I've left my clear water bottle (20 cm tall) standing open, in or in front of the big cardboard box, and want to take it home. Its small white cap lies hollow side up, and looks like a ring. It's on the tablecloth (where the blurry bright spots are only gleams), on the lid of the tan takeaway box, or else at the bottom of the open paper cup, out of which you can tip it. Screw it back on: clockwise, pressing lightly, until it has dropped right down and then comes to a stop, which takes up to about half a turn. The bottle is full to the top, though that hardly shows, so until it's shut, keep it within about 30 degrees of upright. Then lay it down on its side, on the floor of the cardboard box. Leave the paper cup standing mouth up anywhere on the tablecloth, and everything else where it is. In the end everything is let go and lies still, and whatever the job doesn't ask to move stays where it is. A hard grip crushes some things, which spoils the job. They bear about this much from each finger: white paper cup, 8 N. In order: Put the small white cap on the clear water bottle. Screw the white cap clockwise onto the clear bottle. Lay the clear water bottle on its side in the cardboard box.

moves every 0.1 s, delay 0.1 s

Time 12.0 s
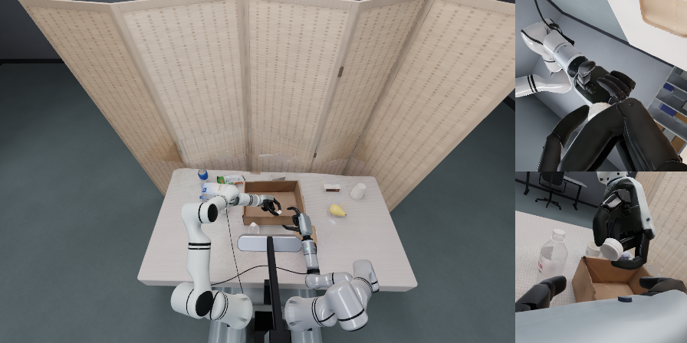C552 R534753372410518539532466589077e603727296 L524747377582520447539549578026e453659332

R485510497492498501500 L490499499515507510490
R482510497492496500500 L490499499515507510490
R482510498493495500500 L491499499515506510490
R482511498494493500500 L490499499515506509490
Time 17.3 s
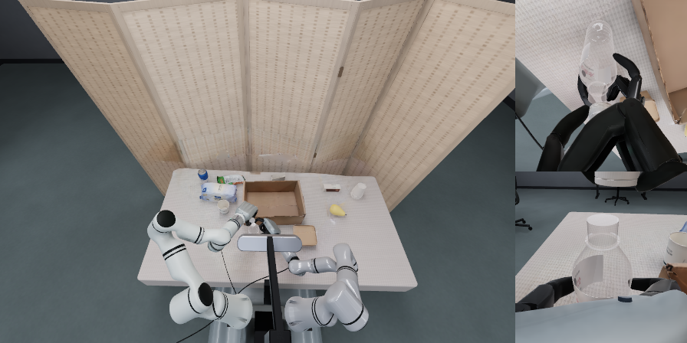C552 R493776367405531494493500600056e587725312 L490752369537591482544500590026e420666326

R500500500500500500495
R500500500500500500508
hold
hold
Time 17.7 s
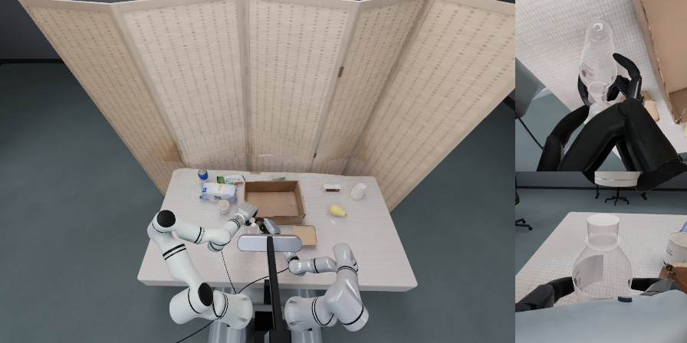C552 R493776367405531494493500600055e587725312 L490752369537591482544500590026e420666326

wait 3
L501507499
L501513498
L501512496
L500510498e494519501
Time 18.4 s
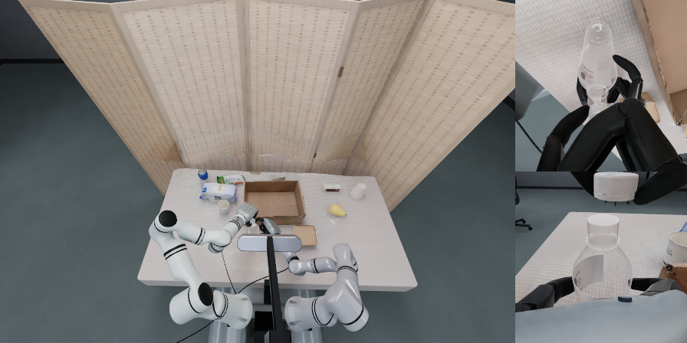C552 R493776367405531494493500600055e587725312 L490754369537591482544500590026e420669327

L500510499e492522501
L501508498
L501506499
L500508499
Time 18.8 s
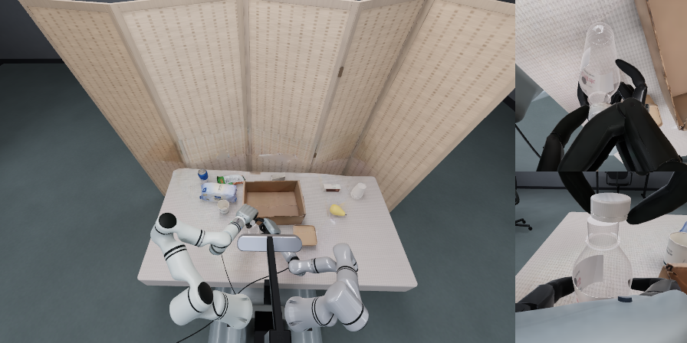C552 R493776367405531494493500600055e587725312 L490757369537591482544500590026e418675327

L499508499e494517499
L497511497e492520498
L497514494497499500490
L496514493497499501490
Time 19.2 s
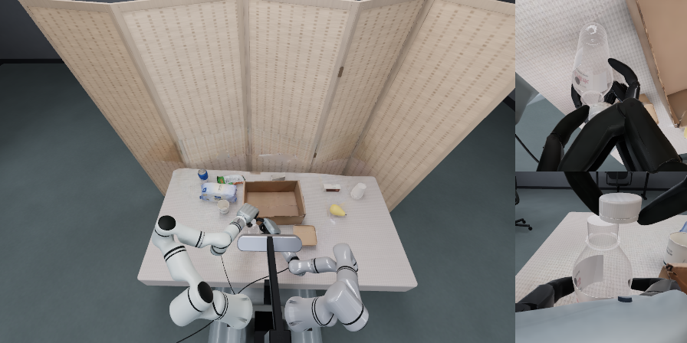C552 R493776367405531494493500600055e587725312 L491757370538591485545496589026e416679327

L495514492496499502490
L496514491496500502490e497509498
L496514491496501502490e497508498
L496514490495500501490
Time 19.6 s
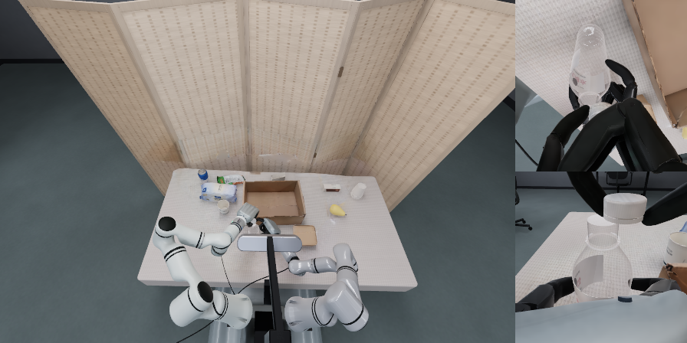C552 R493776367405531494493500600055e587725312 L491757371538592486544495589026e416681327

L496513490495500501490
L495513491495500502490
L495513491495500502490
L495513491496499502490
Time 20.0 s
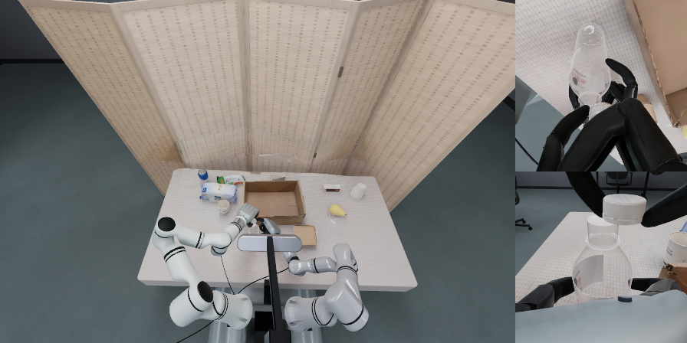C552 R493776367405531494493500600055e587725312 L492757371538591486545495589026e416682327

L495513491496499502490
L496513490495500501490
L496513490495500501490
L495513491495500501490
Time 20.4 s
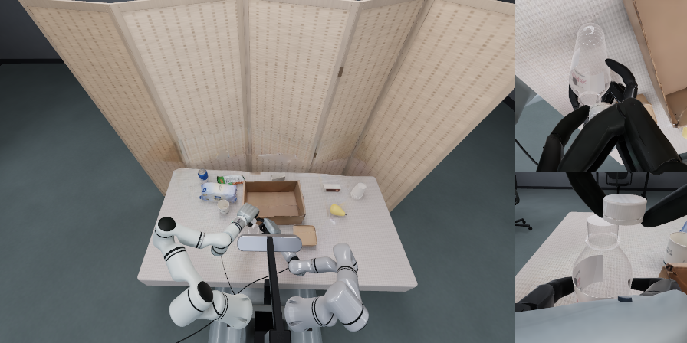C552 R493776367405531494493500600055e587725312 L492757371538591486545495589026e416682327

L495513491496499502490
L495513491496499502490
L496513490495500501490
L496513490495500501490
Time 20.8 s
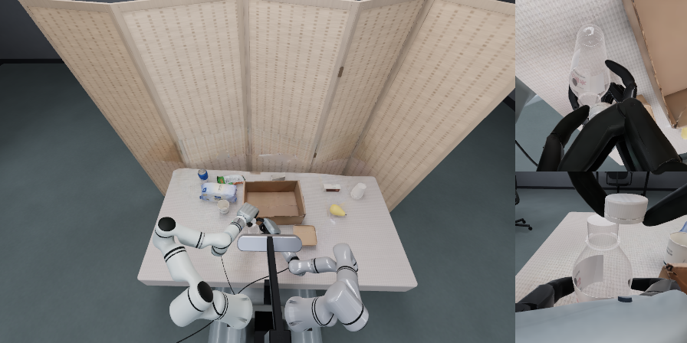C552 R493776367405531494493500600055e587725312 L491757371538591486544495589026e416682327

L495513491495500502490
L495513491496500502490
L495513491496499502490
L495513491495499502490
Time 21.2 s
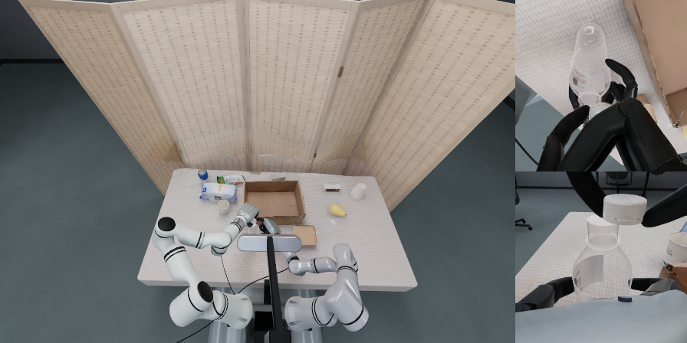C552 R493776367405531494493500600055e587725312 L492757371538591486545495589026e416682327

L496513490495500501490
L496513490495500501490
L495513491495499501490
L495513490495500502490
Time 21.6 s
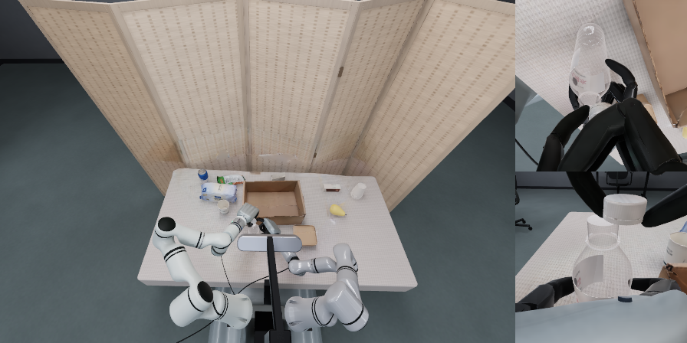C552 R493776367405531494493500600055e587725312 L492757371538591486545495589026e416682327

L495513490495500502490
L496505493496499502490
L498497495496499501490
L496490497497500501490
L495484502
